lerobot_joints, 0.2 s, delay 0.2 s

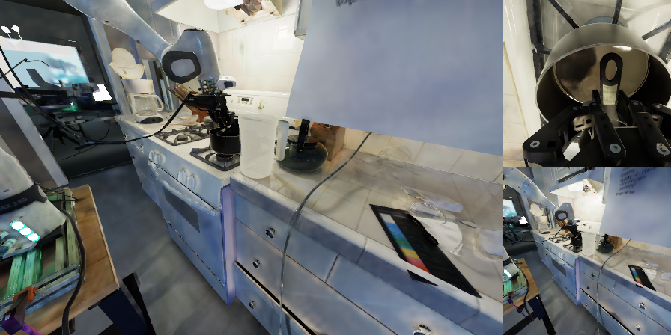R joints -4 11 -9 -118 15 146 -34, 641 -124 116, 31 5 -95, -19 98 -1, 26. Camera 203 -699 312, 64 60 -48, 69 -72 2
{"j1.pos": -3.6, "j2.pos": 10.6, "j3.pos": -9.0, "j4.pos": -118.5, "j5.pos": 15.4, "j6.pos": 146.2, "j7.pos": -34.2, "grip.pos": 30}

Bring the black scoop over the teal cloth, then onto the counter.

{"j1.pos": -3.6, "j2.pos": 9.3, "j3.pos": -7.5, "j4.pos": -108.8, "j5.pos": 20.2, "j6.pos": 138.2, "j7.pos": -41.7, "grip.pos": 0}
